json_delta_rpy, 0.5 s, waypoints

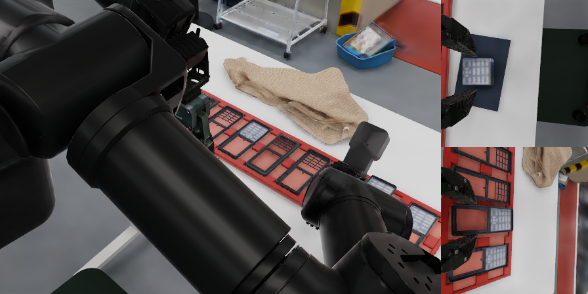R 472 -336 35, 70 3 -72, 5 -100 1, 54. L 347 3 35, 0 0 -100, -7 100 0, 59. Camera -182 -559 763, 55 49 -67, 67 -75 0

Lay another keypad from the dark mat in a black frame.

{"right": {"position": {"x": 2.9, "y": -8.0, "z": -5.2}, "rotation": {"roll": 0.8, "pitch": -0.9, "yaw": -2.0}, "grip": 0.42}, "left": {"position": {"x": -2.3, "y": -1.6, "z": -3.2}, "rotation": {"roll": -0.1, "pitch": 0.2, "yaw": -0.1}, "grip": 0.63}}
